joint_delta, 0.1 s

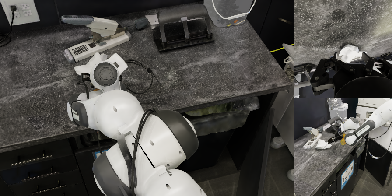R joints 17 42 -22 -98 22 177 14, 818 -73 74, 62 -16 -76, 44 88 17, 88. Camera -7 204 1036, 53 -31 -79, -51 -86 0

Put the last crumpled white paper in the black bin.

R483507517509501502491495
